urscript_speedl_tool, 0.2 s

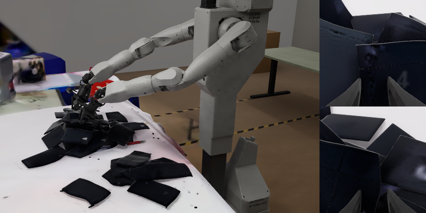R -549 769 2070, -42 81 -42, -64 6 77, 34. L -463 769 1865, -64 76 7, -24 -29 92, 34. Base. Camera 935, 0 34 94, 100 0 0

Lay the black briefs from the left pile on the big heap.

speedl(in_tool([0.000, 0.000, 0.000, 0.01, -0.01, 0.00]), a=5) # right
rq_move(157) # right
speedl(in_tool([-0.004, 0.010, -0.002, -0.01, 0.00, 0.01]), a=5) # left
rq_move(157) # left
set_base([0.000, 0.000, 0.00])
